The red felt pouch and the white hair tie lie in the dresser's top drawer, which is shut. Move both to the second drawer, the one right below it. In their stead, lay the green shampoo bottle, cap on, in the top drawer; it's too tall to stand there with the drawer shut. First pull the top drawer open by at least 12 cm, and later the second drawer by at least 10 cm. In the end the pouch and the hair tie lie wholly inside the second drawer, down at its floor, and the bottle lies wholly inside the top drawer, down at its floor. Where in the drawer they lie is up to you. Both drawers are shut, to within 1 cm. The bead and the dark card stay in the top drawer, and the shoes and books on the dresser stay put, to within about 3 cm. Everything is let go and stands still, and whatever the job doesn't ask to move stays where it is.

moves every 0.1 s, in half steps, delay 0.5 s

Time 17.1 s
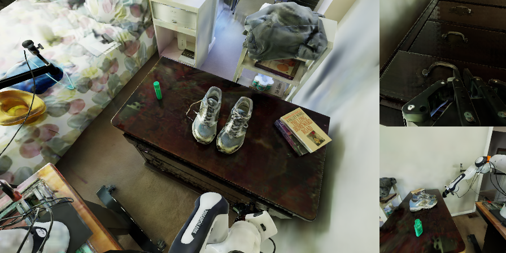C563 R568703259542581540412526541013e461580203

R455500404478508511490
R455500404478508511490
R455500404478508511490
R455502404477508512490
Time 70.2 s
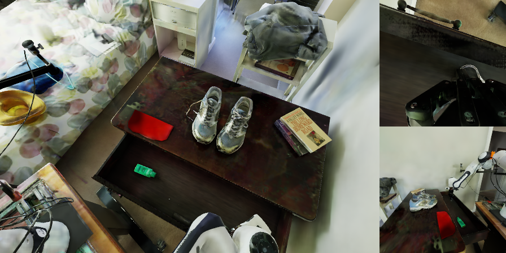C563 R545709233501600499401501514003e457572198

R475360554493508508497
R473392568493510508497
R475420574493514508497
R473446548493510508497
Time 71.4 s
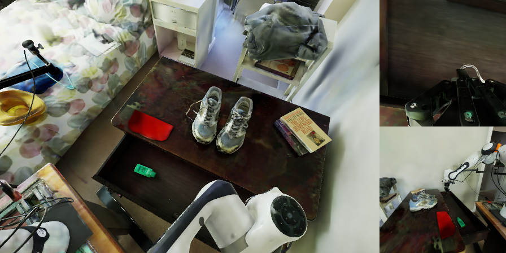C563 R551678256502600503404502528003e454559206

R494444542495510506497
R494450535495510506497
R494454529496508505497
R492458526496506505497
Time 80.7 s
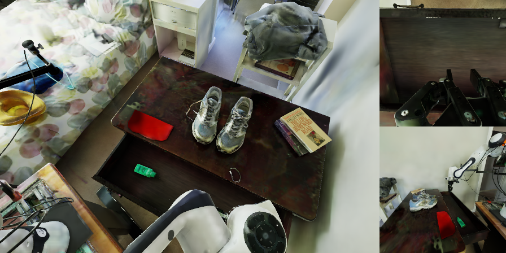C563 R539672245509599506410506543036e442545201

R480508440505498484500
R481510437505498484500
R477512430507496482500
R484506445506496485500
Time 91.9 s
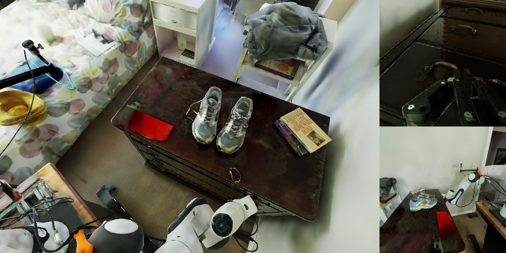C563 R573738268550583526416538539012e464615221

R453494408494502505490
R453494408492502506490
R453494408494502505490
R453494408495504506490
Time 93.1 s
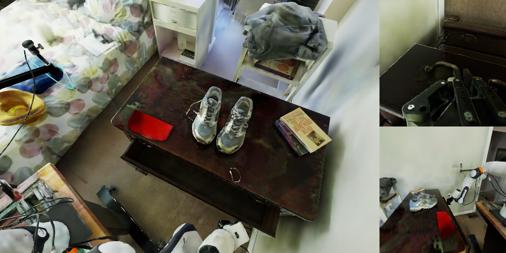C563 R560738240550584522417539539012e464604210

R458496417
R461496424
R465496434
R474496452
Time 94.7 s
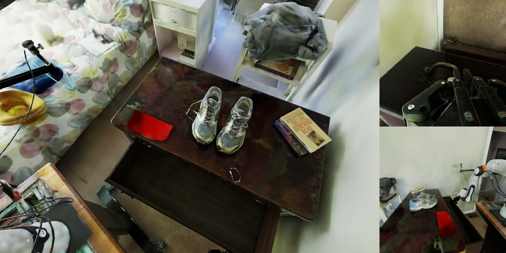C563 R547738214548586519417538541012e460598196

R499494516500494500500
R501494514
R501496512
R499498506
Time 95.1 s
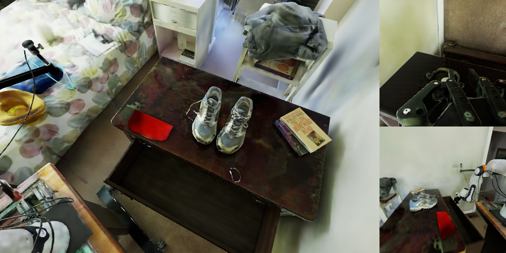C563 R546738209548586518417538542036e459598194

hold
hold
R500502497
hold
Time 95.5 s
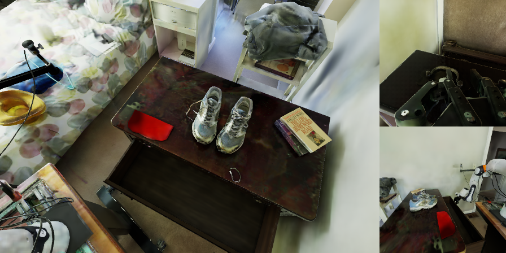C563 R546737211548586519416538540036e459597194

hold
hold
hold
hold
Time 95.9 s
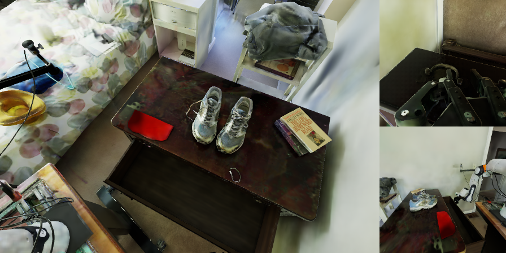C563 R546737211548586519416538539036e459597194

hold
R488458501
R475416504
R462376513
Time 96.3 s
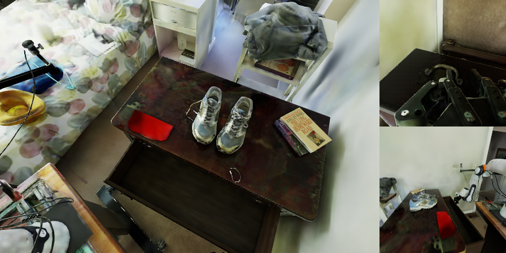C563 R546737211547586519416537540036e459595193

R454352519498502504500
R453348540498506514500
R453352558497508522500e450328510
R453360575494508532500
R455364586494508535500
R458368591496508535500
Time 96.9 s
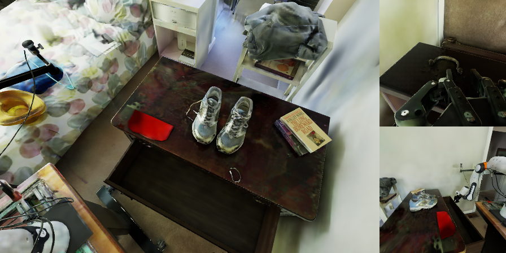C563 R544726213547586520415538537036e457585194

R458376584495510536500
R459382583495510536500
R464386582496508535500
R469386583495508534500
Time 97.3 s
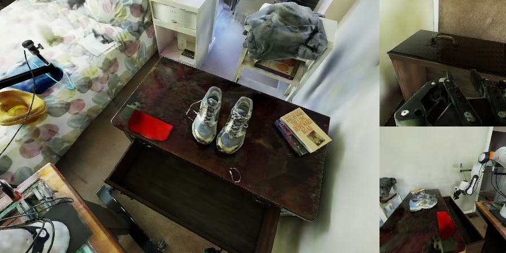C563 R540705223537592516412529538036e452564196

R477384582495508534500
R490418553498506521500
R506448528500506510500
R514480505502506503500
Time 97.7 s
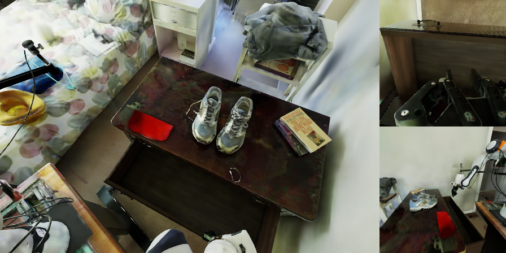C563 R535687237519598512409513540036e443549196

R516496498506506501500
R520498500507506500500
R521498502507506500500
R522498503506506498500
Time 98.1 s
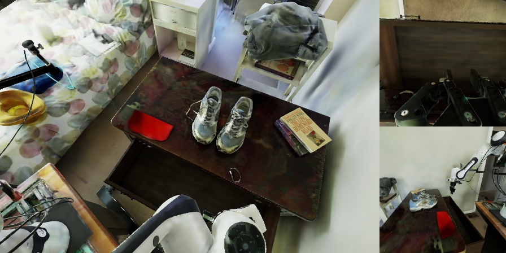C563 R530673248505600507408502540036e439542201

R519500506
R513502508
R509504508
R506504508
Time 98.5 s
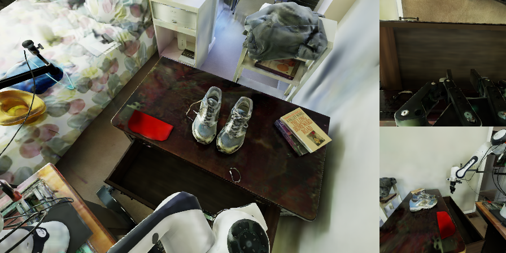C563 R530673247504600508409500541036e438541202

R504502505
hold
hold
R506496508497496500500e503500508
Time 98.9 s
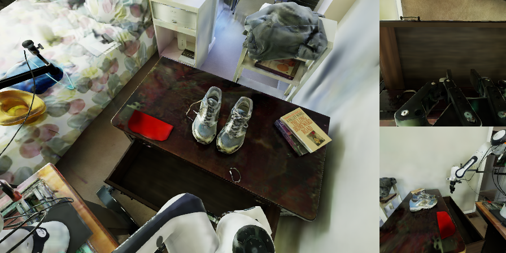C563 R531672247504600509410500543036e439541201

R523488538496488501500e518506524
R543474578493474500500e534516549
R559462623490462503500e551526574
R563450658485454506500e559536598
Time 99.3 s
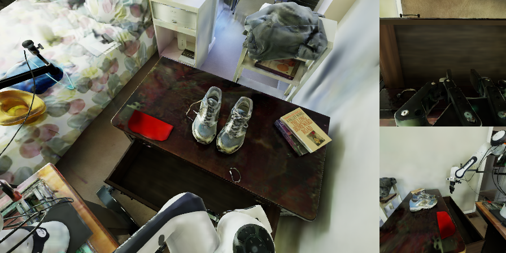C563 R532673248505599510410500543036e440542202

R557446677483452508500e559542613
R545448674486454508500e552544613
R530458647488462507500e541542599
R520474597490472507500e530536570
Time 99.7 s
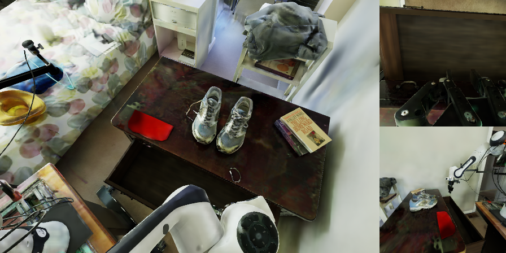C563 R537670257506599509406502533036e443543208

R516490541493484508500e522528536
R513502500495494506500
R508508481496500505500
R503508478496500505500
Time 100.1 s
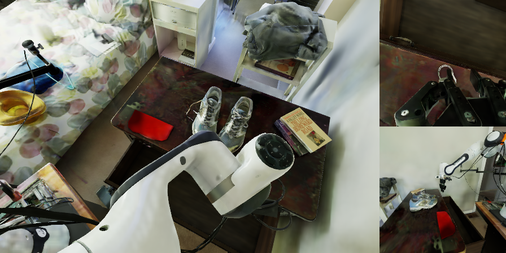C563 R543661286503600503400503509036e449547222

R498504484496500505500
R496500488
R496498491
R496498495
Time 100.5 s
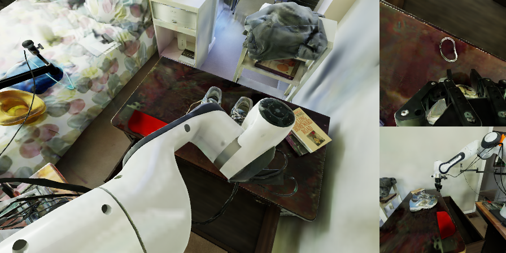C563 R545659293503600501400503502036e451550229

hold
hold
hold
hold
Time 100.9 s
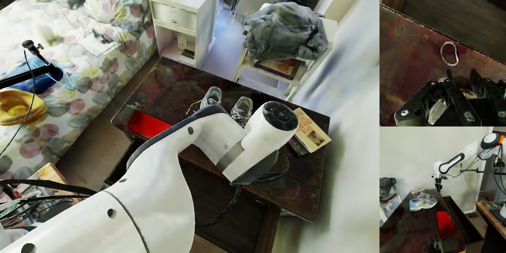C563 R545660292501600500400501502036e452550229

hold
hold
hold
hold
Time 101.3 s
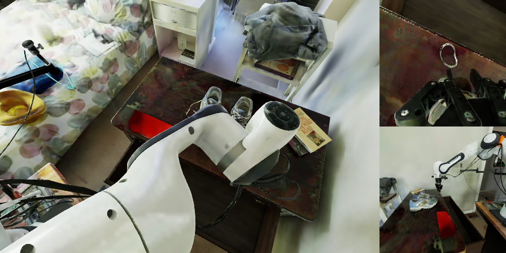C563 R545659291500600499400500502036e452550229

hold
hold
hold
hold
R500528487500486500491
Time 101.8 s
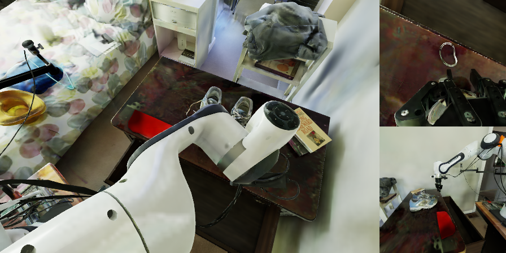C563 R545659291500600500400500502036e452551229

R500552477500474500491
R502556476500474500494
R502562476502476499495
R505558484502478496495
R505550486504478495495
R504538492502482493500
R502532496501488494500
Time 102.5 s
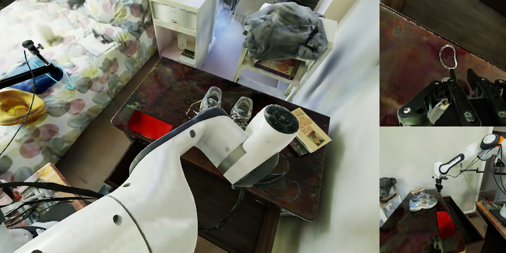C563 R545664289499600499400499494026e453553228

R502528499501494494500
R501526502501496494500
R504520502501498494500
R504520499501498494500
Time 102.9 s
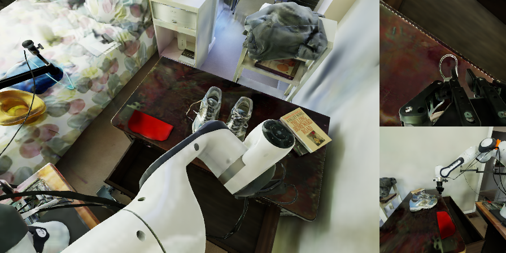C563 R545671286498600500401498484021e455556226

R506520498500498493500
R507522500500498493500
R507524500500498493500
R506520501500498493500
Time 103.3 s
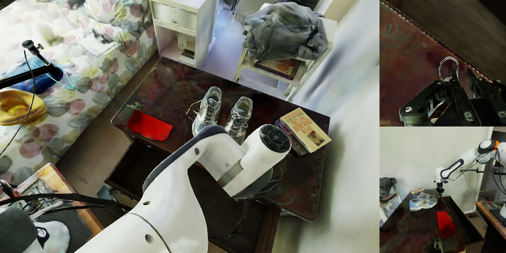C563 R544675286497600500402497482021e456558225

R506514501500498493500
R506510501500498493500
R506506501500500493500
R506506501500500493500
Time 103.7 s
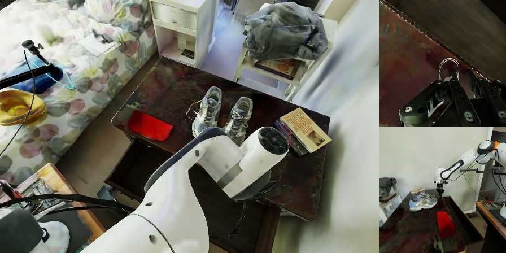C563 R544677286497600500402497482021e457559225

R506506501500500493500
R502506499
R498506497
R495504494
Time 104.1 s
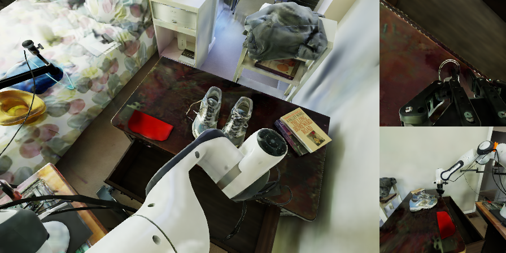C563 R544678286497600501402498481021e457560225

R495504494
R495504494
R495504494
R495506494
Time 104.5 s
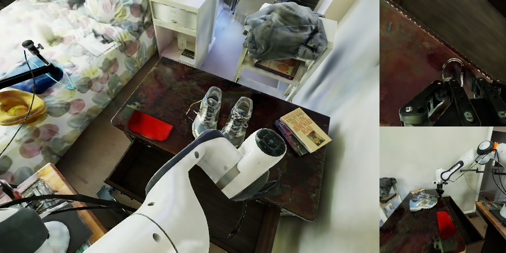C563 R546678287500600501402500481021e457559226

R495506494
R494504495497500502478
R494502495497500502478
R496502495497500502481
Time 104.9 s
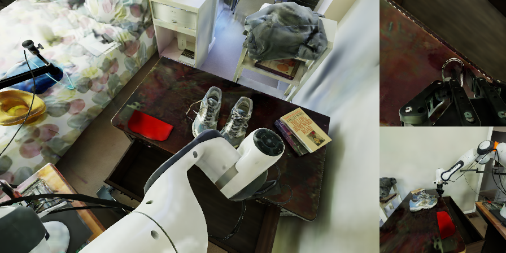C563 R546678287501600501402501481021e457559226

R498502497500500503490
R499480498
R498462497500502503500
R483444488500514503500
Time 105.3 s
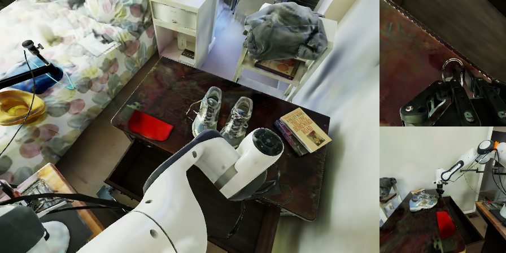C563 R545678286501600500402501481009e457558226

R467426480500526503498
R451418474500536503498
R441416474502540503498
R435420476502542503498
R433424477504544502498
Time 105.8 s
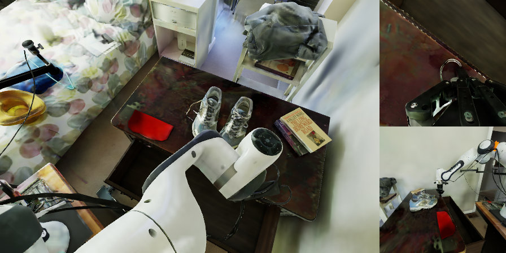C563 R545677286502600500402502483002e455556226

R452440489503530500498
R467454500504518499498
R483466510504508499498
R490472517507504500498
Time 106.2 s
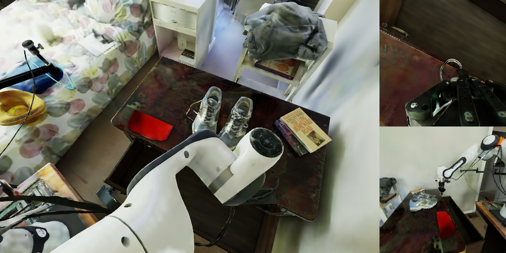C563 R540670280501600498400501502002e451549224

R494476519508502501498
R499476518508500501498
R501476514
R500482510
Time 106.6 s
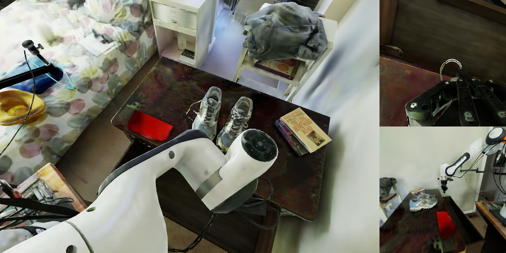C563 R534665277501600497401501515002e445542223

R499490506
hold
hold
R499502498
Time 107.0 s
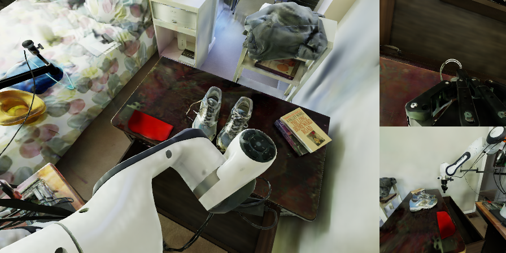C563 R534663278501600500401501516002e444541223

hold
hold
hold
R486512491498516501498
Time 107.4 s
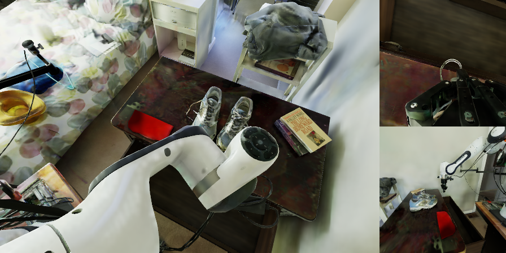C563 R534662279501600501401501515002e444540222

R472520483498532501498
R461528474497544500498
R457530470498550497498
R457532470499554496498
R456534468499556496498
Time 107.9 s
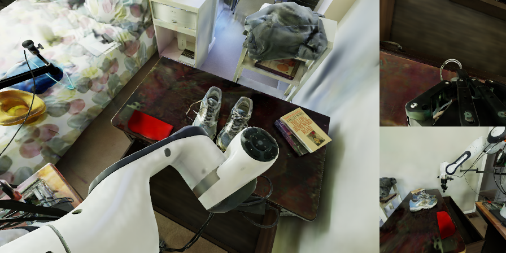C563 R533662279500600501401500516002e443540222

R456544468498556494498
R457552470498556494498
R464568475498548494498
R471578482498540494498
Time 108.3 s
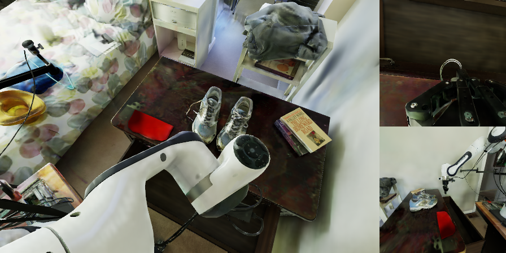C563 R527667276498600500407498537002e442539222

R479582488498532494498
R490590497498522494498
R501600504499512496498
R507608510499506496498
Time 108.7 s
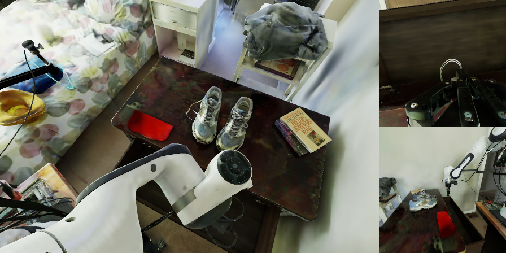C563 R520675271498600500420498560002e441538222

R512584513501504494498
R518586514501502494498
R522590513501502494498
R524602512
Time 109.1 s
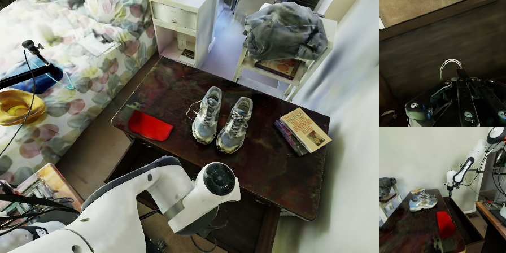C563 R516686267498600499428499570002e444541223

R522584513
R521590514
R522596513
R522606513
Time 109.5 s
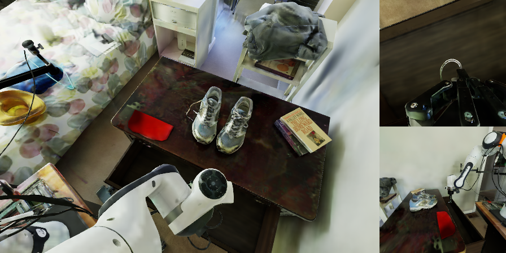C563 R515698267498600500429499570002e449547224

R520588513
R518594514
R520600513
R520610513498500494498
